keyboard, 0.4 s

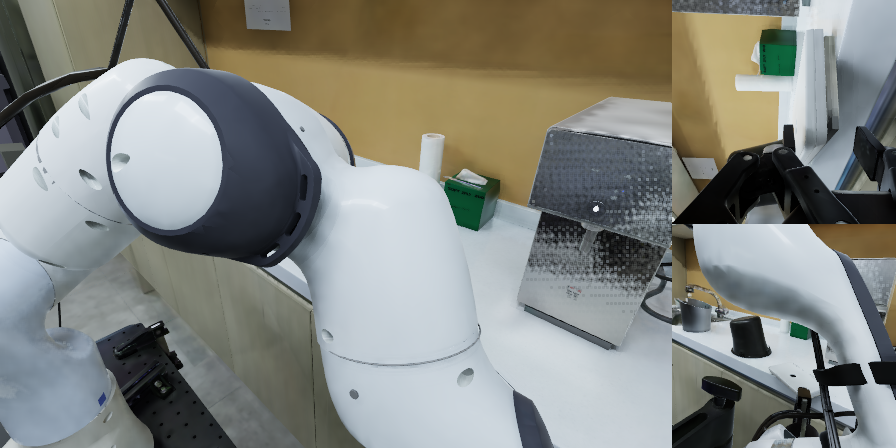R 183 508 343, 29 -2 96, 3 100 1, 49. Camera 520, 0 48 88, 100 0 0

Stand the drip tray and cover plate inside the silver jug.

> d3 w10 x1
